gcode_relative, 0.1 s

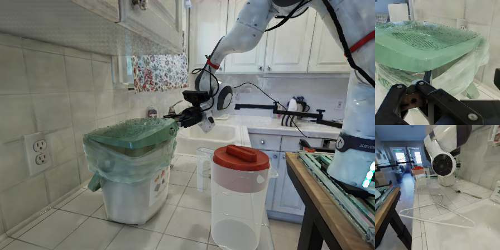R 626 2 221, 60 79 -12, 80 -60 -2, 83. Camera 390 622 370, 22 -95 -22, -97 -23 1

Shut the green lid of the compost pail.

G91 G1 X0.1 Y-2.0 Z-5.5 A-0.3 B0.2 C-0.1 S89.2
